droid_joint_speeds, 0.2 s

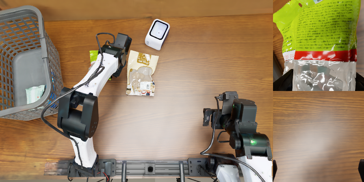R joints -4 41 35 -52 -3 -3, 206 -259 143, 56 1 -83, 1 -100 0, 99. L joints -18 116 90 -53 -30 6, 428 196 101, 31 42 -85, -28 -82 -50, 61. Camera 33 34 904, 33 3 -95, -1 -100 -3

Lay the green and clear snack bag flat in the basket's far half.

[0.00, 0.00, 0.00, 0.00, 0.00, 0.00, 0.03, 0.07, -0.21, 0.28, -0.17, -0.03, 0.24, 0.46]
